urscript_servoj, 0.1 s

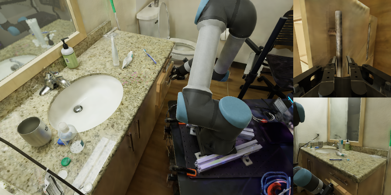R joints -288 -36 113 -171 -51 6, 608 110 -203, 25 58 -78, -30 -72 -63, 20. Camera -353 322 618, 67 -1 -74, -1 -100 0
servoj([-5.0199, -0.6326, 1.9731, -2.9849, -0.8916, 0.1133])
rq_move(195)

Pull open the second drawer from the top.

servoj([-5.0459, -0.6699, 1.9979, -2.9414, -0.9644, 0.0834])
rq_move(194)
